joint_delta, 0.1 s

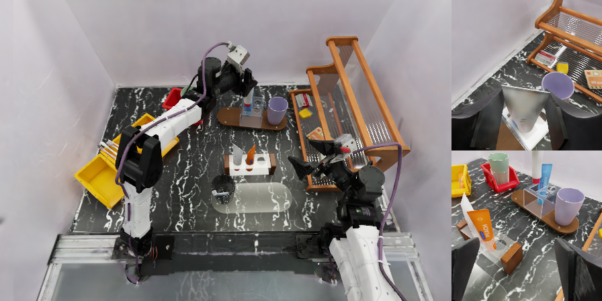R joints -6 27 15 15 -43 4, 245 -214 227, 80 60 5, 60 -80 -1, 90. L joints -30 120 102 11 21 2, 514 -65 269, 62 -78 -10, -78 -63 0, 44. Camera -123 11 849, 51 2 -86, 0 -100 -2

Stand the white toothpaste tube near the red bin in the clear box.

R500500500500500500501 L498497470536496498456
